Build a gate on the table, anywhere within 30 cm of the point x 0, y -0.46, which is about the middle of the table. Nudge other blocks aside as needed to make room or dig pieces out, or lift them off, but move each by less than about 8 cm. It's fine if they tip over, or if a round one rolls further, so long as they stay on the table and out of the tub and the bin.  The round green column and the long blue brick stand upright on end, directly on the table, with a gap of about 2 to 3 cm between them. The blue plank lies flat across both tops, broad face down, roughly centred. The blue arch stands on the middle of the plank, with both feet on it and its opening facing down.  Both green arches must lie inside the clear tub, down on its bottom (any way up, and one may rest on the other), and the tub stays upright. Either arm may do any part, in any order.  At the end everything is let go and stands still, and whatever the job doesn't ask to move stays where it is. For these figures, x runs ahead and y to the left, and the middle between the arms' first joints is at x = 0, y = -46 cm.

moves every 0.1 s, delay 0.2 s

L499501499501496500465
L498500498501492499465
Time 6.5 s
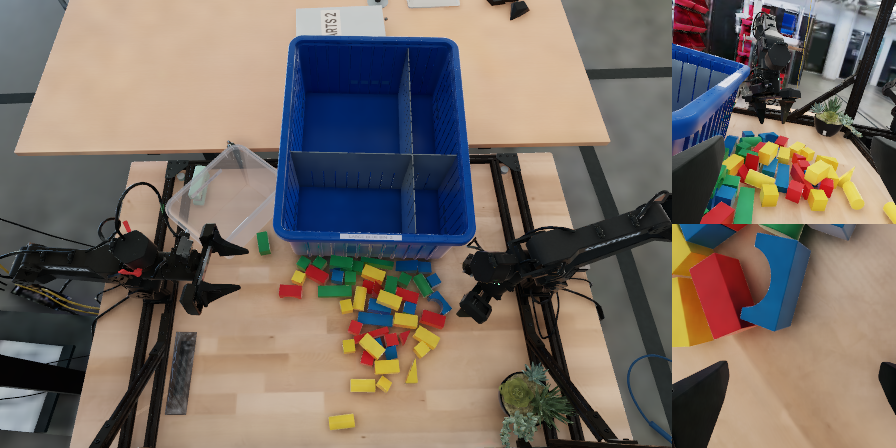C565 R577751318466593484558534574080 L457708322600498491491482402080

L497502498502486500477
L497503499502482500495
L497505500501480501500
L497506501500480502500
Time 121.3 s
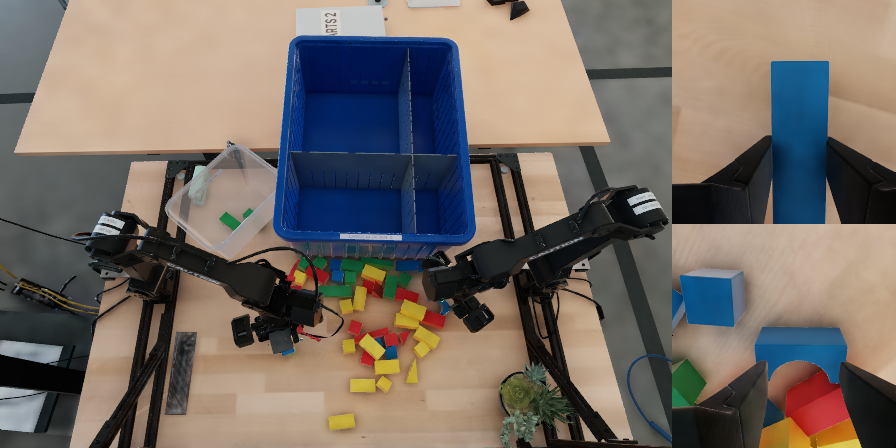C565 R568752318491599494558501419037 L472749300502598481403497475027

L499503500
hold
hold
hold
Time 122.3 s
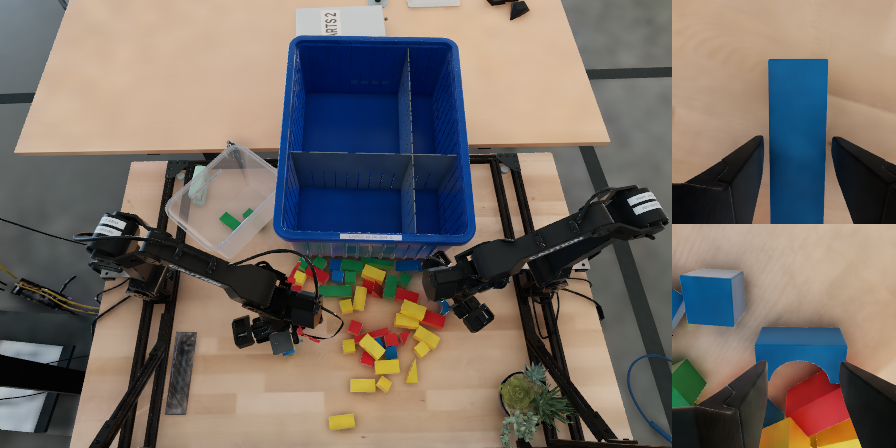C565 R568752318491599494558501419037 L471751300502598481403497474037

L501491500
L500483500
L500478500
L500477500
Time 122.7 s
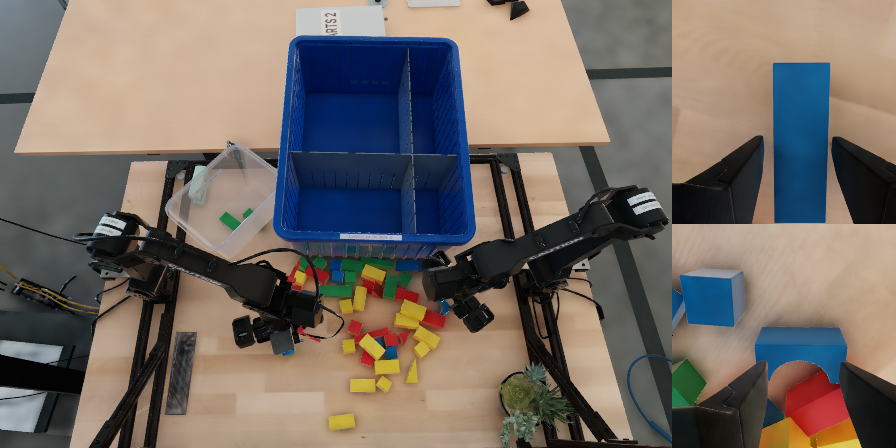C565 R568752318491599494558501419037 L472749300503598481403498475038

L501486500
L500495500
hold
hold
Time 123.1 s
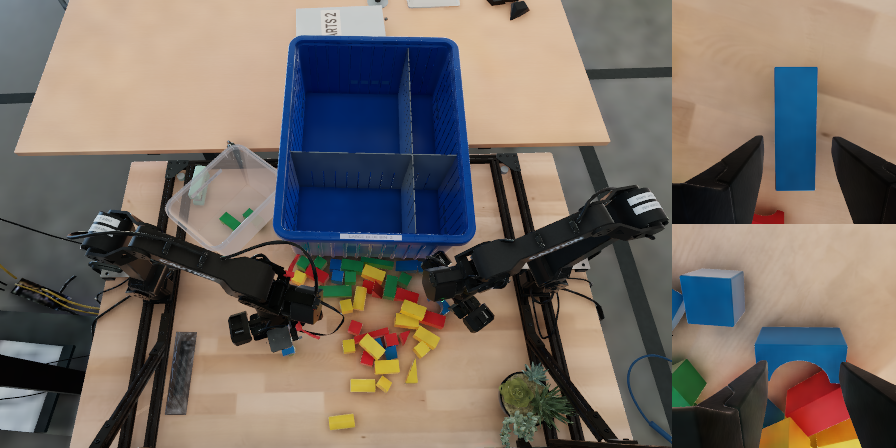C565 R568752318491599494558501419037 L472742300502598481403497475038

hold
L499498501500499499500
L498491502499500495500
L497482502498500489500
L495475503497500484500
L493470505496499481500
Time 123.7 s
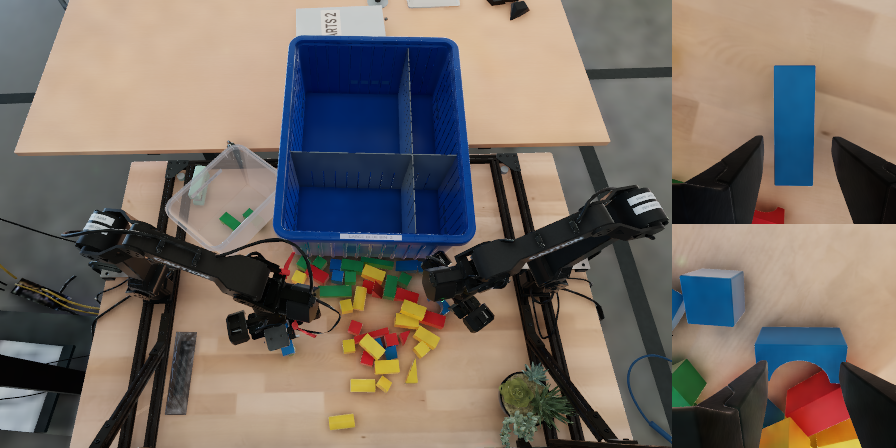C565 R568752318491599494558501419037 L471739300509597480403504474038

L490468506495499478500
L489468507495499477500
L488471507495499478500
L488474506496499480500
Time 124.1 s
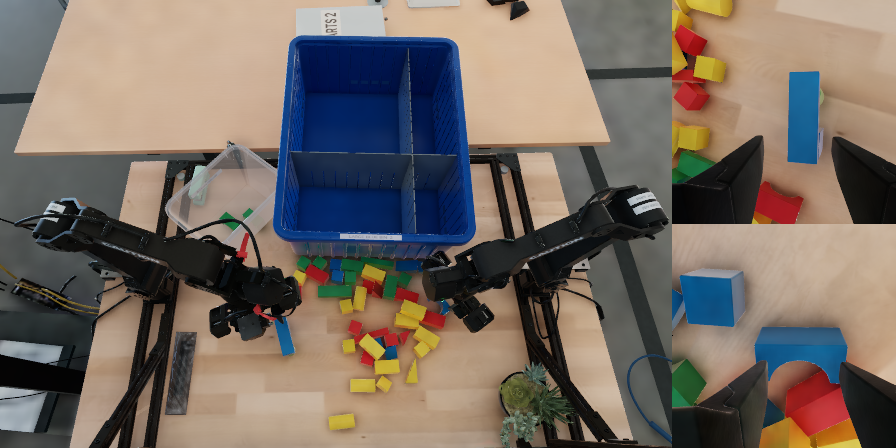C565 R568752318491599494558501419037 L468726302537589475409530473038

L488479506496499482500
L491484505497499486500
L495491504498499492500
L498496501499500497500
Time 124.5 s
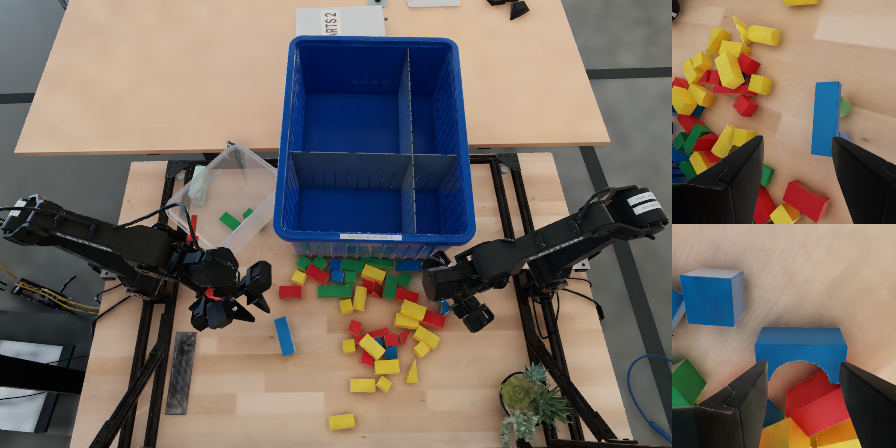C565 R568752318491599494558501419037 L465717304557577472418549470038

hold
hold
hold
hold
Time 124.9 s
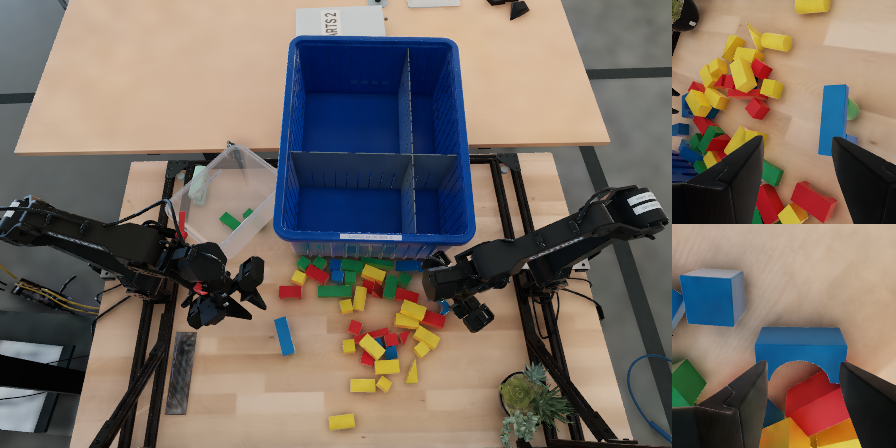C565 R568752318491599494558501419037 L464716305561574471421553469038

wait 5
R499502500500500500535
R499504500500500500535
R499505500500500500524
R499506500500500500506
R499506500
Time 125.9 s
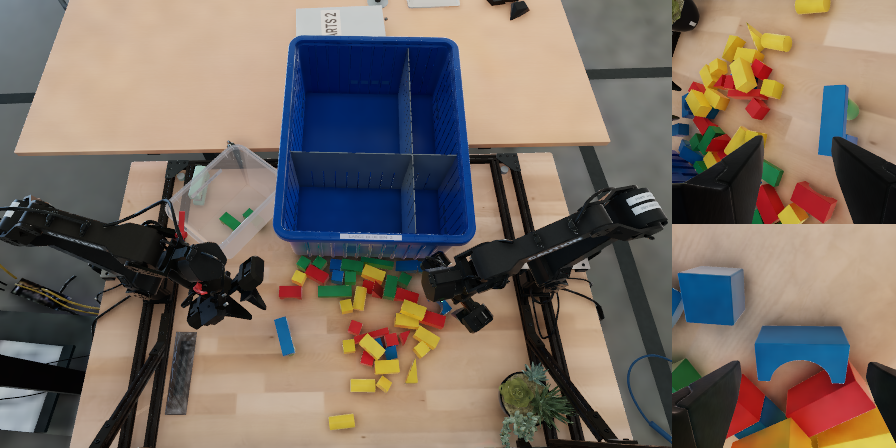C565 R568753318490599494558501419071 L464715305561574471421553469038

R499506500
R500506500
R499506500
R499505500
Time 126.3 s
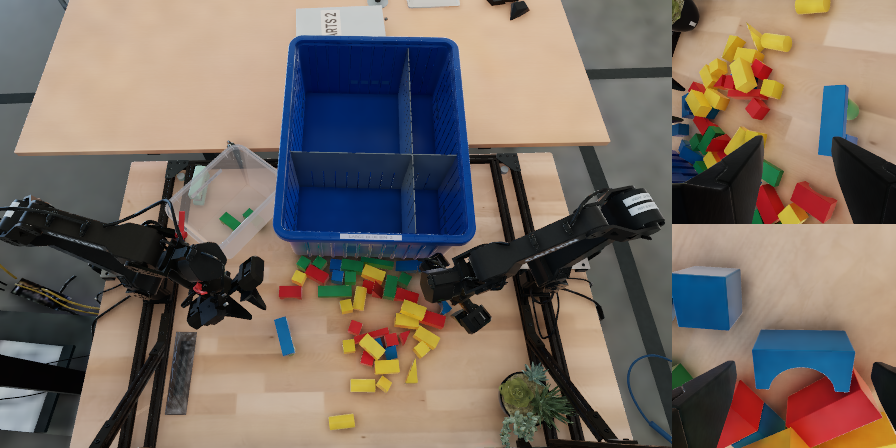C565 R567755318490599494559501419072 L464715305561574471421553469038

R499504500
R500503500
R500504500
R499503500
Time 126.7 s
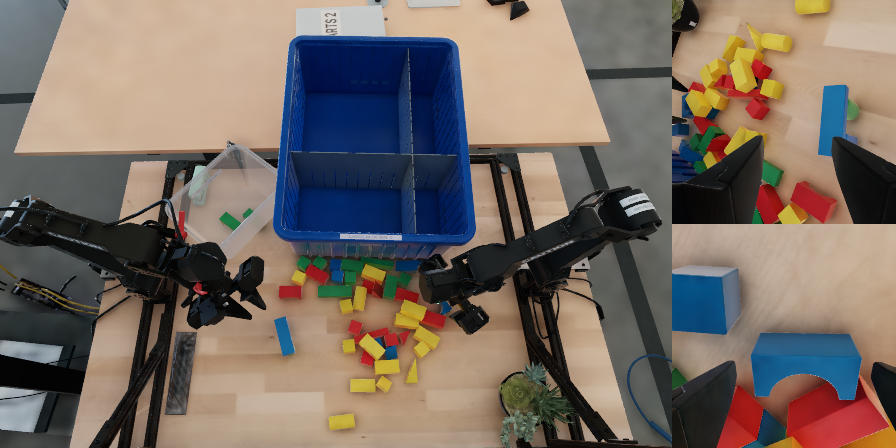C565 R567757318490599494559501419072 L464715305561574471421553469038

R500503500
R500503499
R500503499
R500503500
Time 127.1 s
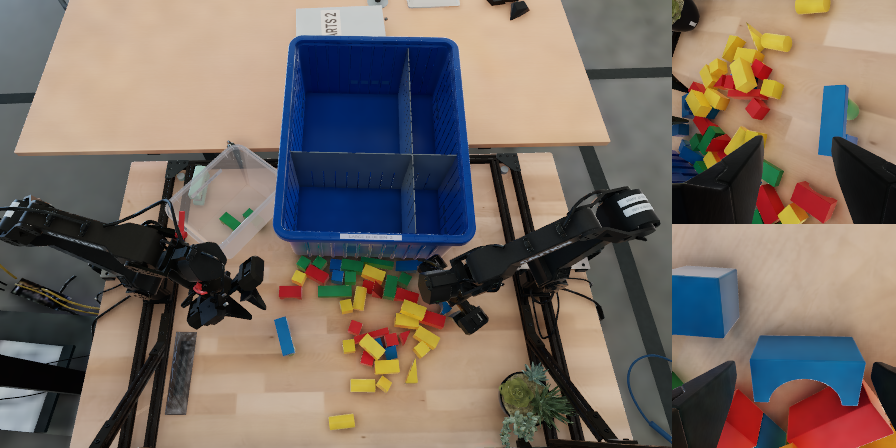C565 R567758318490599494559501419072 L464715305561574471421553469038

R500503500
R500503500
R500503500
R500503500
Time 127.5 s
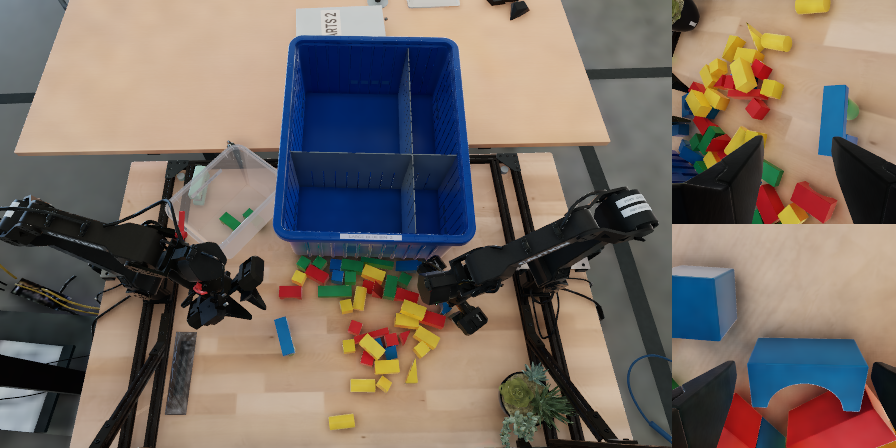C565 R567759318490599494559501419072 L464715305561574471421553469038

R500503500
R500502500
R500502500
hold
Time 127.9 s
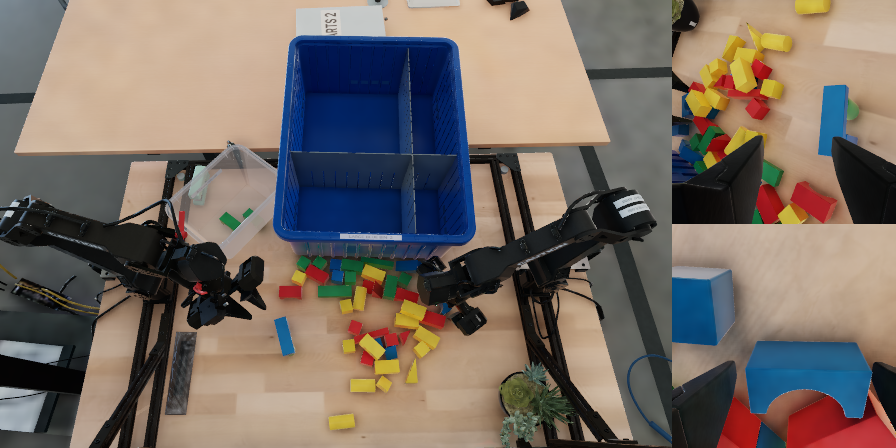C565 R567760318490599494559501419072 L464715305561574471421553469038

hold
hold
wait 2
R501500500500500499460
R500500500500500500460
